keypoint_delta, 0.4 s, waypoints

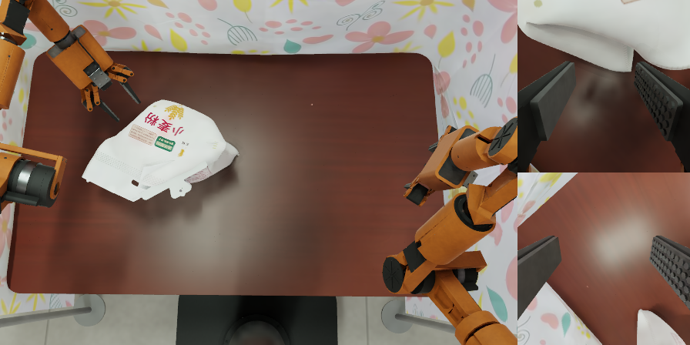R 288 774 196, 7 99 15, -55 17 -82, 71. L -286 906 367, 32 90 -30, -72 2 -69, 51. Camera 1048, 0 97 24, 100 0 0

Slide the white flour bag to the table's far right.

R500500500502499504498501496 L504526498491499495501501498
